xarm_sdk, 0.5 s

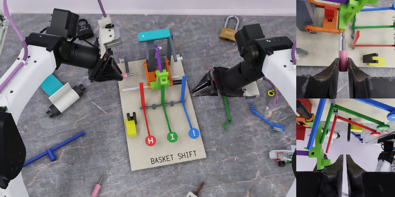R 353 -120 157, -2 55 -84, -99 -15 -7, 5. L 410 95 164, 9 -85 -52, -96 -20 18, 13. Camera 5 6 868, 42 1 -91, 0 -100 -1
right.set_servo_cartesian([353.3, -119.7, 157.0, -175.2, 32.8, -79.0])
right.set_gripper_position(50)
left.set_servo_cartesian([410.5, 95.0, 163.7, 161.1, -56.9, -62.0])
left.set_gripper_position(128)

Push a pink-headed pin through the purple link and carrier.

right.set_servo_cartesian([348.1, -76.2, 165.1, -183.8, 40.9, -79.5])
right.set_gripper_position(49)
left.set_servo_cartesian([414.0, 54.5, 162.0, 152.8, -56.7, -56.6])
left.set_gripper_position(0)
